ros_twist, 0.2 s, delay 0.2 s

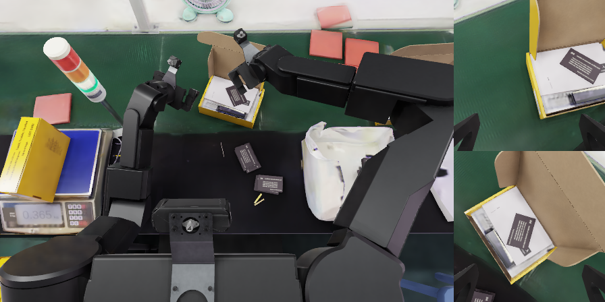R 536 -109 234, 47 24 -85, 58 -81 10, 96. L 535 87 164, 62 -42 -66, -55 -84 2, 92. Camera 56 -46 892, 34 0 -94, -1 -100 -1

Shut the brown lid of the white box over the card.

right_twist: {linear: {x: 0.035, y: 0.009, z: 0.015}, angular: {x: -0.37, y: 0.34, z: 0.33}}
right_gripper: {position: 0.099}
left_twist: {linear: {x: -0.053, y: 0.083, z: 0.035}, angular: {x: 0.03, y: 0.05, z: 0.39}}
left_gripper: {position: 0.092}
